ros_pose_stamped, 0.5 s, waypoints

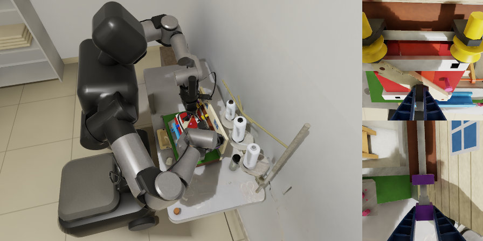R 402 -208 168, 45 27 -85, 88 4 48, 22. L 317 7 167, 5 -1 -100, 10 -100 1, 10. Camera 115 -677 1085, 14 58 -80, 97 -23 0
right_pose: {position: {x: 0.4024, y: -0.2079, z: 0.1679}, orientation: {x: 0.641, y: 0.717, z: 0.261, w: 0.079}}
right_gripper: {position: 0.0218}
left_pose: {position: {x: 0.3170, y: 0.0066, z: 0.1666}, orientation: {x: 0.999, y: 0.048, z: 0.024, w: 0.005}}
left_gripper: {position: 0.0100}

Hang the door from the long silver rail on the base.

right_pose: {position: {x: 0.4023, y: -0.1996, z: 0.1679}, orientation: {x: 0.640, y: 0.717, z: 0.263, w: 0.078}}
right_gripper: {position: 0.0000}
left_pose: {position: {x: 0.3161, y: 0.0063, z: 0.1658}, orientation: {x: 0.999, y: 0.044, z: 0.026, w: 0.000}}
left_gripper: {position: 0.0000}
